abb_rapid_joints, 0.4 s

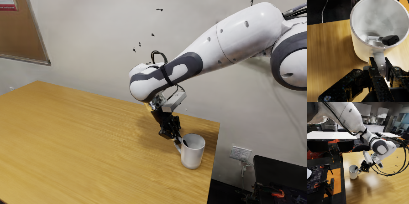R joints -9 44 -8 -81 3 88 -5, 529 -149 94, -59 14 -80, 23 97 0, 17. Camera 442 378 610, 30 -80 -53, -94 -34 -1
MoveAbsJ [-9.4,44.1,-7.7,-81.2,2.9,88.0,-5.1], vmax, fine, tool0;
g_MoveTo 16.8;

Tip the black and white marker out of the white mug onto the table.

MoveAbsJ [-9.1,41.6,-7.8,-84.8,2.8,90.9,-5.0], vmax, fine, tool0;
g_MoveTo 0.2;
